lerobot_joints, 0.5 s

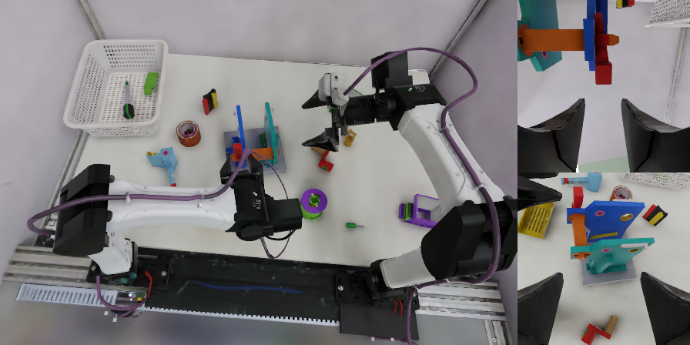R joints 12 87 80 -49 -64 -70, 310 -98 253, 5 93 -37, 97 5 25, 85. L joints -77 98 73 -66 -60 91, 231 47 206, 85 20 -49, -23 97 0, 38. Camera -122 -14 829, 46 2 -89, 7 -100 1
{"right_j1.pos": 12.2, "right_j2.pos": 87.4, "right_j3.pos": 79.7, "right_j4.pos": -49.1, "right_j5.pos": -63.8, "right_j6.pos": -69.8, "right_grip.pos": 99, "left_j1.pos": -76.7, "left_j2.pos": 98.3, "left_j3.pos": 73.4, "left_j4.pos": -65.7, "left_j5.pos": -60.5, "left_j6.pos": 90.9, "left_grip.pos": 45}

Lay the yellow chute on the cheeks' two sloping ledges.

{"right_j1.pos": 12.2, "right_j2.pos": 87.4, "right_j3.pos": 79.7, "right_j4.pos": -49.1, "right_j5.pos": -63.8, "right_j6.pos": -69.8, "right_grip.pos": 100, "left_j1.pos": -74.9, "left_j2.pos": 97.4, "left_j3.pos": 77.5, "left_j4.pos": -68.0, "left_j5.pos": -57.3, "left_j6.pos": 85.5, "left_grip.pos": 46}
